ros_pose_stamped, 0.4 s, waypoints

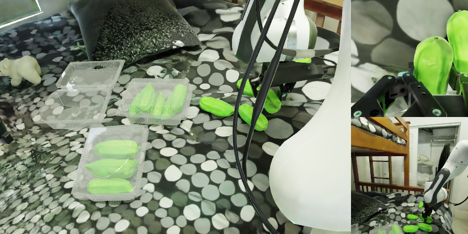R 546 55 58, 4 1 -100, -26 97 0, 47. Camera -250 176 724, 72 16 -67, 13 -99 -10
pose: {position: {x: 0.5464, y: 0.0547, z: 0.0584}, orientation: {x: -0.132, y: 0.991, z: 0.003, w: 0.019}}
gripper: {position: 0.0469}

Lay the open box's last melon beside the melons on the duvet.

pose: {position: {x: 0.5559, y: 0.0564, z: 0.0334}, orientation: {x: -0.132, y: 0.991, z: 0.004, w: 0.019}}
gripper: {position: 0.0063}
